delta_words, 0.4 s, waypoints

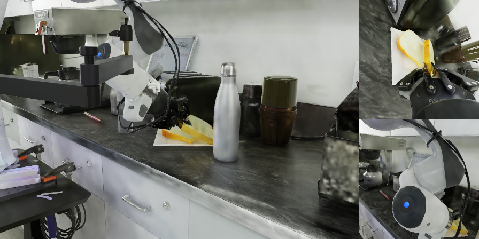R 17 261 947, 59 63 50, 77 -62 -13, 19. Camera 332, 0 25 97, 100 0 0

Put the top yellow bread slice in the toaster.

R right 5 up 66 away 1 cw 1 tipleft 1 close 19
